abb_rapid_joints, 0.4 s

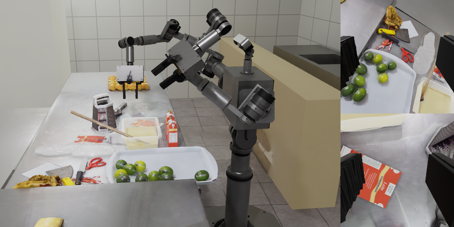R joints 28 61 -25 -45 145 78 -51, 522 -154 171, 3 36 -93, 99 -12 -2, 56. L joints -39 93 -115 -95 71 147 18, 409 428 420, 80 1 -60, 30 -87 39, 72. Camera 514 1774 774, -10 -93 -34, -99 11 0
T_ROB_R: MoveAbsJ [27.8,61.0,-24.8,-45.1,145.2,77.7,-51.2], vmax, fine, tool0;
T_ROB_R: g_MoveTo 55.8;
T_ROB_L: MoveAbsJ [-39.3,93.3,-114.8,-95.5,71.2,146.8,17.6], vmax, fine, tool0;
T_ROB_L: g_MoveTo 72.0;

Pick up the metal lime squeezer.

T_ROB_R: MoveAbsJ [15.4,43.4,-27.3,-34.8,144.0,81.9,-70.9], vmax, fine, tool0;
T_ROB_R: g_MoveTo 55.7;
T_ROB_L: MoveAbsJ [-39.6,93.4,-114.8,-95.1,71.2,146.7,17.4], vmax, fine, tool0;
